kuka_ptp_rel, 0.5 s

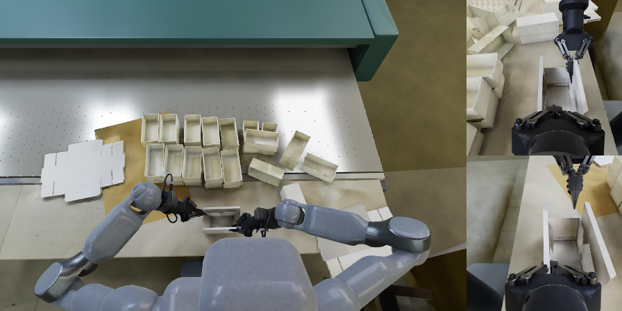R joints 18 28 -82 120 49 -21 -25, 307 -11 54, -1 67 -75, 100 2 0, 2. L joints 33 -33 8 -114 -14 33 66, 358 87 105, 1 -67 -74, -100 -1 -1, 0. Camera 21 2 1242, 47 -3 -88, -2 -100 2

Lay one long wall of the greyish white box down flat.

R: PTP_REL {A1 -0.01, A2 0.00, A3 0.04, A4 -0.06, A5 0.00, A6 -0.05, A7 0.01}
R: GRIP(0.0)
L: PTP_REL {A1 -7.98, A2 -9.75, A3 5.57, A4 16.43, A5 5.29, A6 -5.83, A7 3.13}
